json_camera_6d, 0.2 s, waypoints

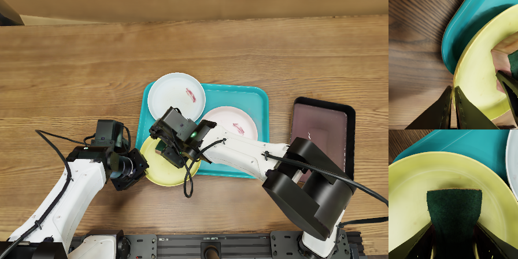R -64 64 782, -37 21 91, 53 -75 39, 46. L -145 123 746, 30 25 92, 76 -64 -8, 2. Camera 788, -2 -33 -95
{"right": {"position": [-0.064, 0.064, 0.782], "rotation": [-0.762, -0.627, -0.163, 0.533, -0.750, 0.391], "gripper": 0.046}, "left": {"position": [-0.145, 0.123, 0.746], "rotation": [-0.570, -0.724, 0.387, 0.763, -0.642, -0.077], "gripper": 0.002}}

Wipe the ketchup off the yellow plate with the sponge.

{"right": {"position": [-0.048, 0.092, 0.782], "rotation": [-0.766, -0.632, -0.117, 0.553, -0.741, 0.382], "gripper": 0.040}, "left": {"position": [-0.145, 0.123, 0.746], "rotation": [-0.569, -0.725, 0.387, 0.764, -0.641, -0.078], "gripper": 0.000}}
